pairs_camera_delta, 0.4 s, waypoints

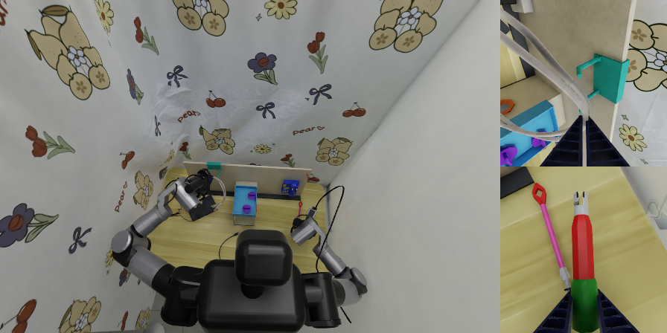R 293 329 1371, 21 11 97, 87 43 -23, 26. L -188 53 1240, 20 -21 96, 6 -97 -22, 6. Camera 1413, 2 -52 -85

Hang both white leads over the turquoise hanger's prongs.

R: position x=+0 y=+0 z=+0 rotation rx=+0.0 ry=+0.0 rz=-0.1 grip=-26 | L: position x=+0 y=-26 z=+14 rotation rx=+0.3 ry=+0.3 rz=-0.4 grip=-5
